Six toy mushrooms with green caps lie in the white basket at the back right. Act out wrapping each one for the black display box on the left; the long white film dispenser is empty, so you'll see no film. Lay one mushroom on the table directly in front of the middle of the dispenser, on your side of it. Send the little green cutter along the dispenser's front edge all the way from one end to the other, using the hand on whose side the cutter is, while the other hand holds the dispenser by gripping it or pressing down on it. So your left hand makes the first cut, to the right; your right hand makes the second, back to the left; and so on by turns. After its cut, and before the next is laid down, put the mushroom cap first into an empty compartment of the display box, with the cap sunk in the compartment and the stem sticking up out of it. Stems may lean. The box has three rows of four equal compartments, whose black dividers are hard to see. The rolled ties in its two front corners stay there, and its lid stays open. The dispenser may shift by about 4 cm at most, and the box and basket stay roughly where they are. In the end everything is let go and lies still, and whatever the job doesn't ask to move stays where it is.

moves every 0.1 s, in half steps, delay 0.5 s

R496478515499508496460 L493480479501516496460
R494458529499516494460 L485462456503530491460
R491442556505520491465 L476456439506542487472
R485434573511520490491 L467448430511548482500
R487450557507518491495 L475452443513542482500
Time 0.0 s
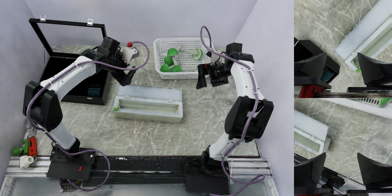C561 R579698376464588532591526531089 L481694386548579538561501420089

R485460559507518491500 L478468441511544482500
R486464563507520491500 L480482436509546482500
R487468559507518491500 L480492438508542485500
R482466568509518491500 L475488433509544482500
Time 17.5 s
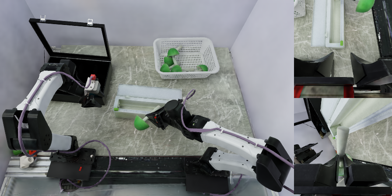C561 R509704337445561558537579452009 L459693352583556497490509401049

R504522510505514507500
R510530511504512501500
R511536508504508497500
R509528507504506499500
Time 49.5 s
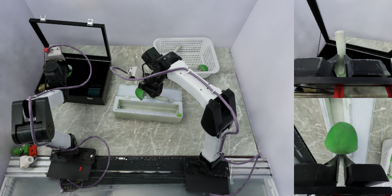C561 R514697360466594500518507598009 L402689408477508597597505523010

R493528416488484500500 L507528509512506502500
R495524432490490502500 L507512509515506504500
R495532444492492503500 L507512507513506504500
R493534457495496505500 L507508507513506504500
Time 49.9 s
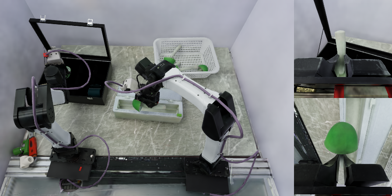C561 R512701349471595492509511599009 L398697409474505596596503526010

R496534462495496505500 L507512505511506502500
R501532467494498503500 L509514505509506503500
R506526473492500503500 L509508503506506501500
R510526476492502501500 L509506503506506501500
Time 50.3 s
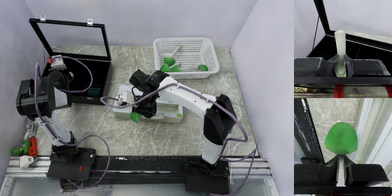C561 R509706338475596485499515599009 L398706409474507596596503526010

R514524475492502499500 L508506501504506501500
R514522475492502499500 L508508501502506502500
R514522475491502497500 L508508501502506502500
R514522473491502497500 L508512501502506500500
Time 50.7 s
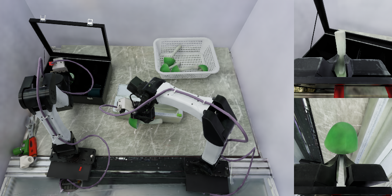C561 R508711335475596484496515599009 L398710410474505596597503526010

R516522473489502498500 L508514501500506500500
R516522475489502496500 L508512501
R515516477491502497500 L508508499
R513512478491502497500 L506508499
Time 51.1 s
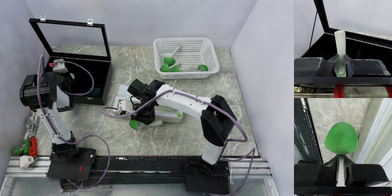C561 R509714334475595484496516599009 L398711410474504596597503526010

R513512478491502497500 L506508499
R515514477491502497500 L508508499
R515514477489502498500 L506506499
R513510480491502497500 L506506499
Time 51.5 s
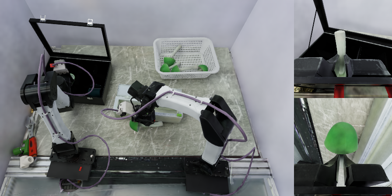C561 R509716334476596483495516599009 L398712410474503597597503526010

R506500489494502499500 L504506499
R503496493 L504506499
R503496495 L502504500
R504496497 L502504500
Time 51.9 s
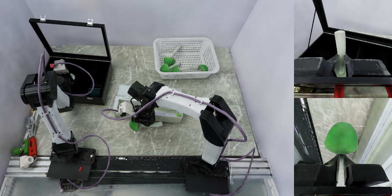C561 R509717333476595482496517598009 L398712410475503597597503525010

R504496499
R502496500
R502496500
R502498500
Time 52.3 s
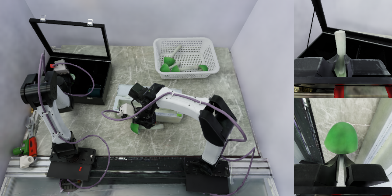C561 R510718331476595480496520598009 L399712410476503597597503524010

R502498500
hold
hold
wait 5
R500504502 L500502500500500500535
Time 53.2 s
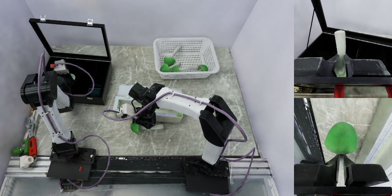C561 R510718331476595480497520598009 L399712410477503597597503523010

R500508502 L500500500500500500535
R500510502 L500500500500500500527
R500512502 L499484504
R498524502 L502458489509500503500
